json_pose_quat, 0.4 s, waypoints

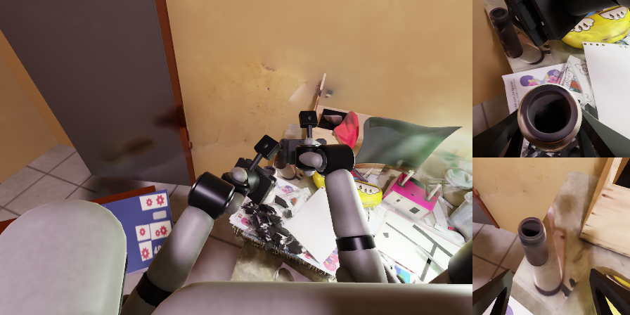R 595 -132 141, 80 2 -60, 4 -100 2, 69. L 458 -25 158, 55 -59 -59, -73 -68 -1, 44. Base. Camera 64 58 618, 72 0 -70, 1 -100 1
{"right": {"position": [0.595, -0.132, 0.141], "rotation": [0.001, -0.894, -0.022, -0.447], "gripper": 0.069}, "left": {"position": [0.458, -0.025, 0.158], "rotation": [0.178, 0.817, -0.358, 0.416], "gripper": 0.044}, "base": [0.000, 0.000, 0.000]}

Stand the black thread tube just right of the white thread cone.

{"right": {"position": [0.603, -0.118, 0.133], "rotation": [0.010, -0.893, -0.022, -0.450], "gripper": 0.070}, "left": {"position": [0.454, -0.028, 0.161], "rotation": [0.187, 0.815, -0.357, 0.416], "gripper": 0.000}}
